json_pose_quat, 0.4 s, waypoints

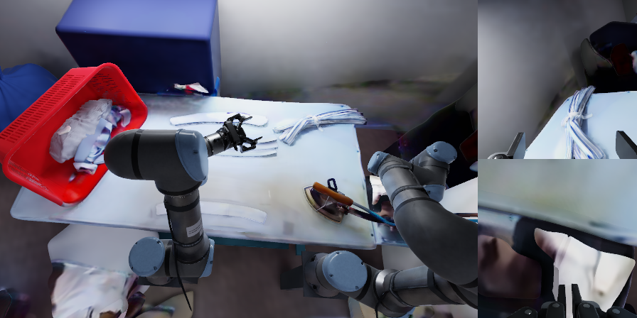R 349 -596 74, 0 0 -100, 97 24 0, 9. L 499 -17 236, 57 -81 -17, -80 -49 -34, 87. Camera -90 32 1072, 47 1 -88, 6 -100 2
{"right": {"position": [0.349, -0.596, 0.074], "rotation": [0.002, 0.618, 0.786, 0.000], "gripper": 0.009}, "left": {"position": [0.499, -0.017, 0.236], "rotation": [0.194, 0.607, -0.465, 0.614], "gripper": 0.087}}

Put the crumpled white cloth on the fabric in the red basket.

{"right": {"position": [0.382, -0.587, 0.180], "rotation": [0.003, 0.618, 0.786, 0.000], "gripper": 0.000}}
